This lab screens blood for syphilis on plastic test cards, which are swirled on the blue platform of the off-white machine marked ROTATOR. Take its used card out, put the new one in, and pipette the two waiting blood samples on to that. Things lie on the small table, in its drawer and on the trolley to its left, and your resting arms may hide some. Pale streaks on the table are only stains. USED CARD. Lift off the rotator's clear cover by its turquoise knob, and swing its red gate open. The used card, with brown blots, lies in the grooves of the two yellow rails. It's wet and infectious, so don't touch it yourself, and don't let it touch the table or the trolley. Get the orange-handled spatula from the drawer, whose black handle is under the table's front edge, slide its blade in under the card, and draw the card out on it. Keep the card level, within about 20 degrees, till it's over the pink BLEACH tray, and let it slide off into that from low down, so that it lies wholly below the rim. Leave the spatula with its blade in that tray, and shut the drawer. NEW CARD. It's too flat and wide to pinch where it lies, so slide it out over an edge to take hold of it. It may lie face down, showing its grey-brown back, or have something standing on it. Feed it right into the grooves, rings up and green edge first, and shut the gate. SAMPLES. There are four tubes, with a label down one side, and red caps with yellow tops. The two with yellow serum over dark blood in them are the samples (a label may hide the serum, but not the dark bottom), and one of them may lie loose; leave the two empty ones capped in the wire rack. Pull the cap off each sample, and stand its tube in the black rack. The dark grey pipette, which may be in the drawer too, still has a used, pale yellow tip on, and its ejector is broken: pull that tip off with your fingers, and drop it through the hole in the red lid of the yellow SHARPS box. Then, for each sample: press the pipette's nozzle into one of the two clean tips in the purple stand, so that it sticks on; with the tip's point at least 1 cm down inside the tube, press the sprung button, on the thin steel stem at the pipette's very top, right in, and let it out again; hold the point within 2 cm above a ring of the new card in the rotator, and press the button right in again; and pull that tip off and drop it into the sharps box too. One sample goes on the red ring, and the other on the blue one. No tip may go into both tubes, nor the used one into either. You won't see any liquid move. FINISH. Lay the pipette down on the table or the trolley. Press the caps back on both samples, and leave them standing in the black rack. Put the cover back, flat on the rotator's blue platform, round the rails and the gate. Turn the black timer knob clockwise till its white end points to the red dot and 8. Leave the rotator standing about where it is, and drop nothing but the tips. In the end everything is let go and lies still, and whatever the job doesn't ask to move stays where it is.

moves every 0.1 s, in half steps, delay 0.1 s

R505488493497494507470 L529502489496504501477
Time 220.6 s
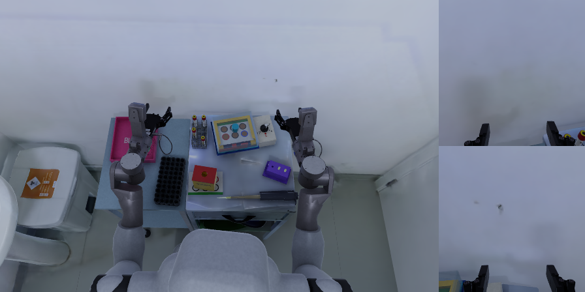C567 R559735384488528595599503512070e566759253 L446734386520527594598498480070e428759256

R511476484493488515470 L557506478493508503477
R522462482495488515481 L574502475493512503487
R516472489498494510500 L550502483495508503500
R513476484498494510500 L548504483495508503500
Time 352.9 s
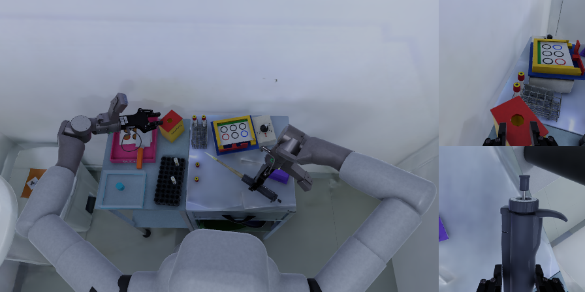C567 R528764325464591479458464417038e604672290 L445750383589534531533500406029e384704283

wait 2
R480490506490512508490
R461482513483524515490
R457482520481528517490
R458482518481528517490
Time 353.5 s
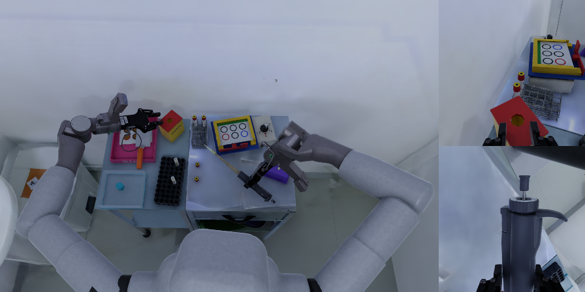C567 R523761327455586476452454425038e603673291 L445750383589534531533500406029e384704283

R459482521481528517490e483498513
R458480518479526516490e481490515
R463480524481526513490
R461478523479526514490
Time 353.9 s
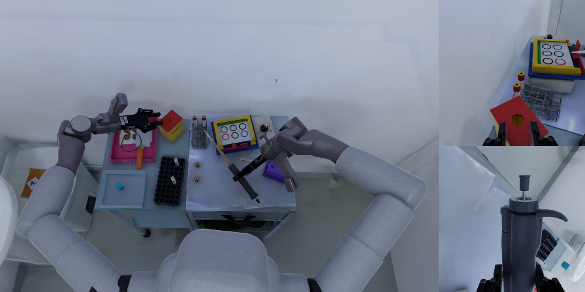C567 R514757331439575475445437445038e601675294 L445750383589534531533500406029e384704283

R459480521479526516490
R457478524479526516490
R457476524479524516490e479498514
R457476524477524516490e479498514
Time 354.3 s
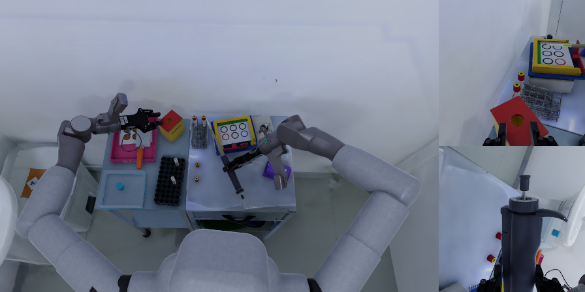C567 R504751335425562477446423468038e599677296 L445750383589534531533500406029e384704283

R461476525477524516490
R461474525477522516490
R461476525477522516490
R460474527477522516490
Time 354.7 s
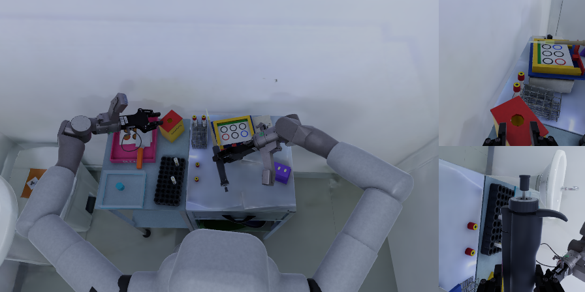C567 R495744341414548482453412492038e595677298 L445750383589534531533500406029e384704283

R462474527475522516490
R460474527475522516490
R460472527475520516490
R463472525475520516490e493518507
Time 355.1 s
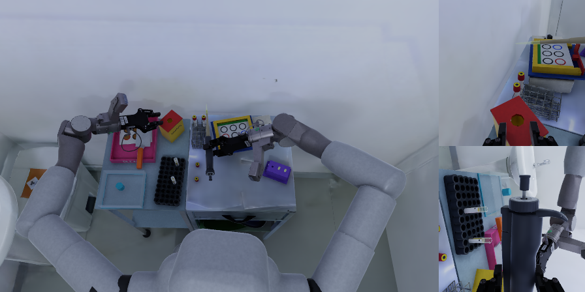C567 R487738347406533489466408517038e592678300 L445750383589534531533500406029e384704283

R462470527475520516490e495520505
R462464527472520519490
R462466527472518517490
R462468527473518515490 Le503490507
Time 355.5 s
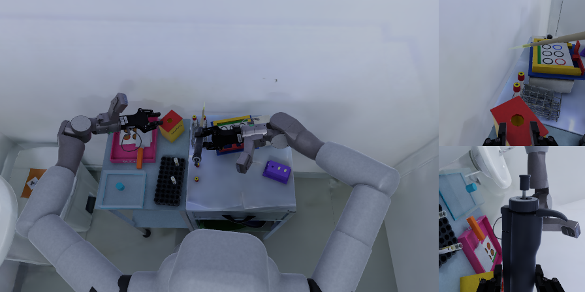C567 R479730354402519499482410540038e590681302 L445750383589534531533500406029e384704283

R464468528473518515490 Le503490507
R463466525471516515490e491512506 L500504500
R463466525471516515490e491514504
R463462525470516517490
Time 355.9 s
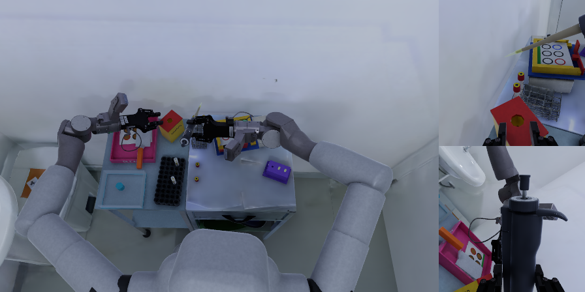C567 R472723361401509511499420559038e587681303 L445750383589534531533500406029e384703284

R463464524471516515490
R463462525471516515490
R465462524469514514490
R465462524469514514490
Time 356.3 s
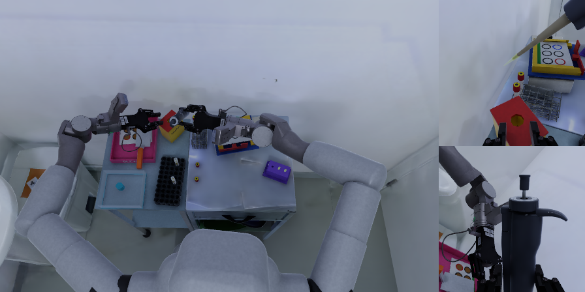C567 R466715368403501523517436575038e585682304 L446750383589534531533500406029e384703284

R465462526471514515490
R465462526469514514490
R467464526469514514490e484514507
R465464526469512514490e482516507
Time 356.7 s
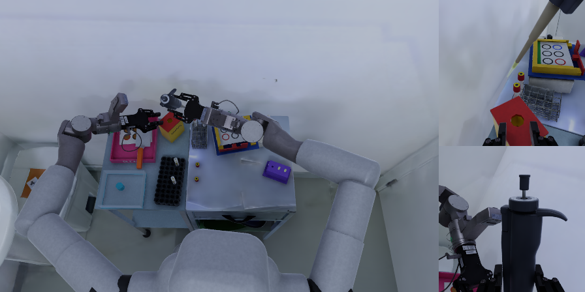C567 R460707375406498535533458585038e581682306 L446750383589534531533500406029e384703284

R467466526468512516490
R468466529471512513490
R481480517482508507490
R481480515486506508490
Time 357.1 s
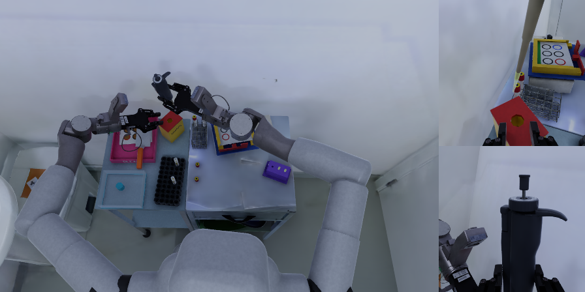C567 R454702381410498544544481588038e578684307 L446750383589534531533500406029e384703284

R482482519480508508490
R481480517482508507490
R486486512489506504490
R491498506493502503490
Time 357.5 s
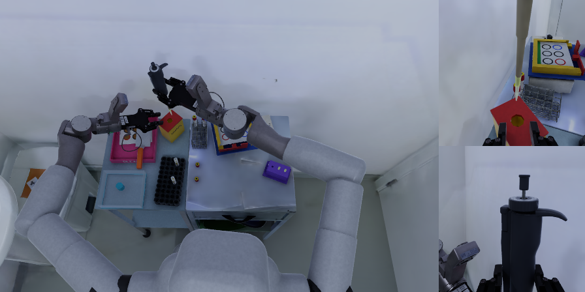C567 R451699385413500549549494587038e575684308 L446750383589534531533500406029e384703284

R493508505
R495514503498502502490
R493514503495502503490e496520501
R494514501e496520501
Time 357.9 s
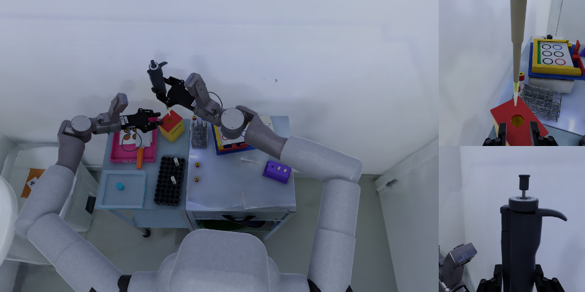C567 R450700386414500551551498586038e573685308 L446750384589534531533500406029e384703284

R495514503496502501490
R496508501
R496502499
hold
